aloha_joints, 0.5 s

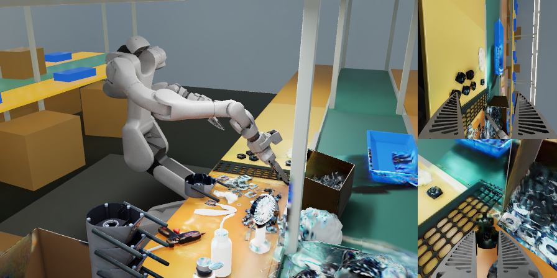R joints -16 -32 -75 -71 67 -51 5, 709 -50 58, 44 38 -81, 65 -76 0, 46. L joints 153 -18 -14 -163 -97 21 25, 362 263 192, 93 1 -38, 38 -1 93, 119. Camera 955 -1670 813, -32 88 -34, 94 34 0
[2.664, -0.319, -0.244, -2.839, -1.693, 0.372, 0.445, 0.99, -0.285, -0.562, -1.312, -1.241, 1.177, -0.882, 0.095, 0.39]

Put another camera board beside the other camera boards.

[2.664, -0.319, -0.244, -2.839, -1.693, 0.372, 0.445, 0.99, -0.272, -0.572, -1.302, -1.259, 1.191, -0.909, 0.085, 0.30]
